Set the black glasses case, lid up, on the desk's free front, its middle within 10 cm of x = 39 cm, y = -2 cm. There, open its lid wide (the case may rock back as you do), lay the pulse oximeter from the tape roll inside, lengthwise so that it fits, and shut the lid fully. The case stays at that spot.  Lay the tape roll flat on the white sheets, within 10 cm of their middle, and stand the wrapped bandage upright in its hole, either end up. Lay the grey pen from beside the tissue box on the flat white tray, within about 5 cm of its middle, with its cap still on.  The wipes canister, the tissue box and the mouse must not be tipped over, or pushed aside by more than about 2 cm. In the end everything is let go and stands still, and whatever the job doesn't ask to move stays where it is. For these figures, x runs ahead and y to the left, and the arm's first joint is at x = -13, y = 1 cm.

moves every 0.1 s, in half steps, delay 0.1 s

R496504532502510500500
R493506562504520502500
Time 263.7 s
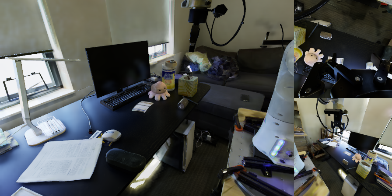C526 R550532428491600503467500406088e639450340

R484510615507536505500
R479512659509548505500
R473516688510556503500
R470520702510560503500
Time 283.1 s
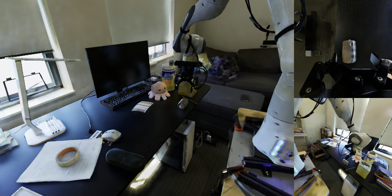C526 R554602469479592466416501554087e584465400

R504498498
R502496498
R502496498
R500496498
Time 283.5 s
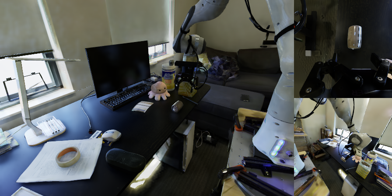C526 R555603469479592466416501554087e584465400

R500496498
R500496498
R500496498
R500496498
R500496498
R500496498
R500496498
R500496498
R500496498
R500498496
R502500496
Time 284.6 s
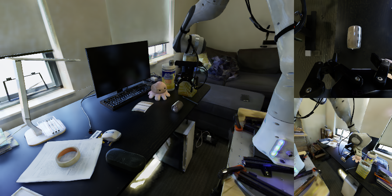C526 R555602469479592466416500554087e584465400

R502500496
R502502496
R482508482487506508500
R460514465474508517500
R443532459465512526500
R434550466460514529500
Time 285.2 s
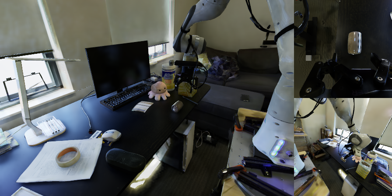C526 R552602464474588459417501556087e584465401

R449574488471510521500
R467592506484506512500
R480600516493502505500
R484598518
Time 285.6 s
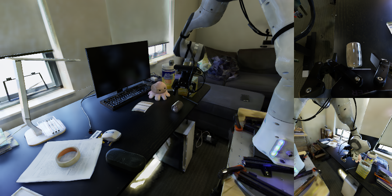C526 R546610458464578449419502559087e584472408

R485590522
R489584525
R491564527
R491548527506504503500
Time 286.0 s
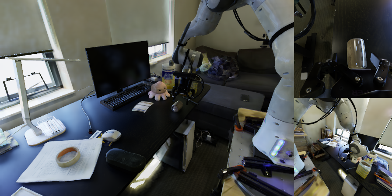C526 R546618458464577447419503558087e582478412

R491534527506504503500
R491528525506504503500
R493526523506504501500
R493526521506504501500
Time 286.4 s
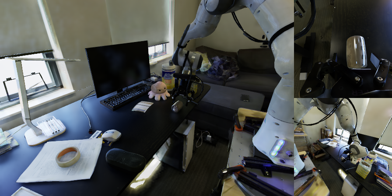C526 R545620459463576447419502559087e581480413

R496526518
R497520510
R497512506
R500504504
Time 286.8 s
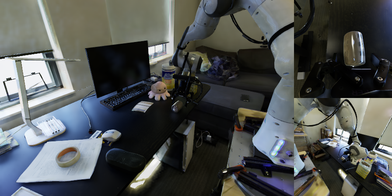C526 R545623461462577449420501560087e581482414

hold
R500494500
R500494498
R500496496
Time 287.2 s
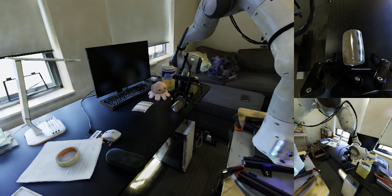C526 R544623462462578449420500560087e580482415

R500496496
R500496496
R500496496
R500496496
R500496496
R500496496
R500496496
R500496496
R500496496
R502496496
R502496496
R502498496
R502498496
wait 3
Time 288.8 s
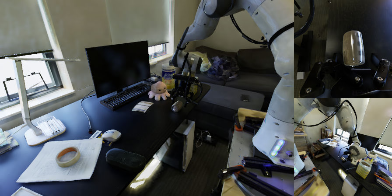C526 R544623461462577449420500560087e580482415

hold
hold
R502500502500500500460
R502500500500500500460
R500500500500500500460
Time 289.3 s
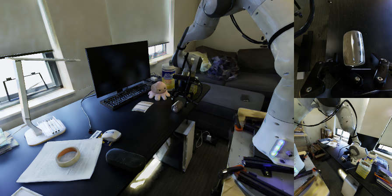C526 R544623461462578449420500560074e580482415

R500500500500500500460
R500500500500500500460
R500500500500500500460
R500502500498500500460
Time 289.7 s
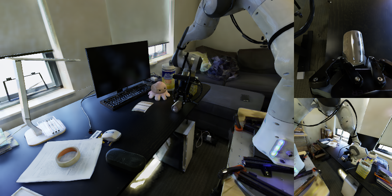C526 R544623461462578449420500560044e580482414

R500502500498500500460
R500502500498500500460
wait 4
R500470500500496498490
R500440500502494496490
R478402485513482492490
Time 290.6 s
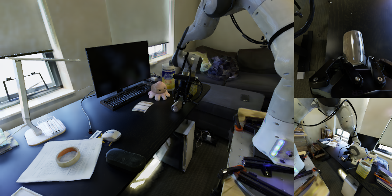C526 R544622461463578449420500560044e580480413

R456370466524472489490
R415378433534462484490
R386400406544456483490
R374428390551450482490
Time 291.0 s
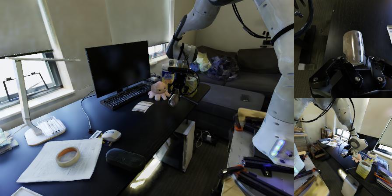C526 R536608458473584453412498548044e578471404

R373448384553448482490
R374456390552448484490
R377458399554450486490
R376462407553450492490
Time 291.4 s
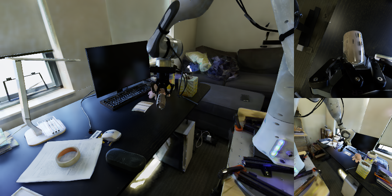C526 R514600441492595471402499521044e573462385

R374466410555452499490
R370474412552452506490
R366480411551450510490
R362482409551450512490
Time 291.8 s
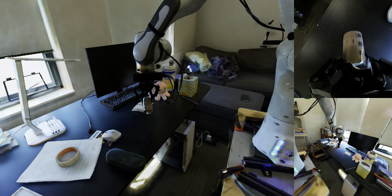C526 R493596426499600496400499495044e570459373

R360484409551450514490
R355488412551450514490
R351494414549450514490
R343502417546450518490
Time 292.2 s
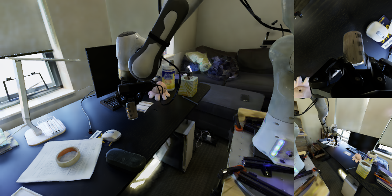C526 R473593410491598520405498469044e565460362

R332506419546452520490
R326512421543452525490
R322516420541454527490
R321518416539454529490
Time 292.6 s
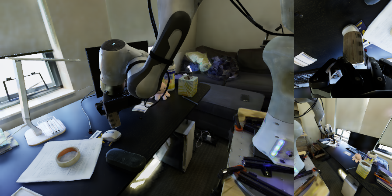C526 R452592395475590535415498447044e558466350

R319520414537454531490
R318520409536452533490
R318522407536452533490
R333522415535456528490
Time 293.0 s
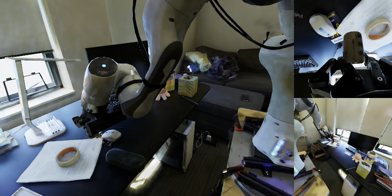C526 R429594381455579542429496430044e549479336

R349522419531458526490
R380520439524466519490
R409516455518474514490
R439512474513482510490
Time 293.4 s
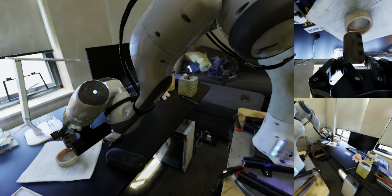C526 R412596371440568543441499419044e543494326

R458506485507486507490
R471504488505490505490
R479504489503490504490
R483504488502492502490
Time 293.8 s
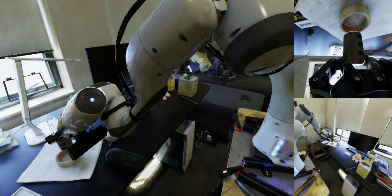C526 R407596370437565543444500417044e541499324

R486506486502492502490
R487508488502494502490
R491506493
R494504499
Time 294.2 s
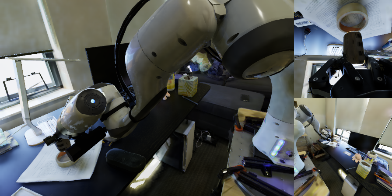C526 R406596368435564542446500416044e541501324

hold
hold
hold
hold
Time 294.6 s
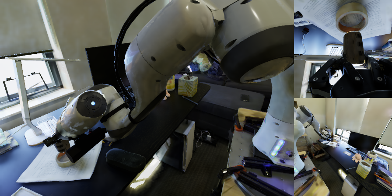C526 R405597368434563542447501415044e541502324

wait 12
R504522498
R504544498
R504560498
R504572498
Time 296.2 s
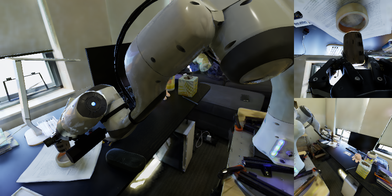C526 R405598368435563542447500415044e540503324

R498574498
R492568497
R486558496
R482552496
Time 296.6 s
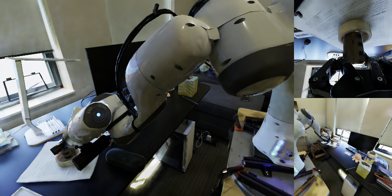C526 R408608368436565541446501416044e539508323

R480534498
R480522498
R486520496
R488520497
